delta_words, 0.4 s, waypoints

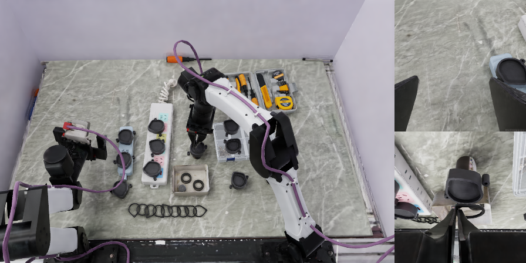R 6 887 485, -11 99 -6, 97 9 -21, 3. L -321 870 500, 12 17 98, 99 10 -14, 88. Camera 976, 1 86 51, 100 -1 0

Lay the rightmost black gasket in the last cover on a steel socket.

R left 3 up 6 away 15 tipnear 3 cw 9 tipleft 2 close 3 L right 0 tipaway 0
